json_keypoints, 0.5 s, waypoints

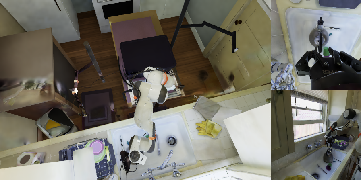R 534 -306 103, 0 0 -100, -99 -10 0, 55. Camera 508 -296 1552, -35 7 -93, 20 98 0
{"arm": {"points": [534.6, -305.6, 223.1, 571.7, -301.6, 103.0, 496.9, -309.5, 103.2]}}

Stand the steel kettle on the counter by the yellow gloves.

{"arm": {"points": [536.5, -304.7, 174.7, 573.7, -301.0, 54.6, 498.7, -307.4, 54.7]}}
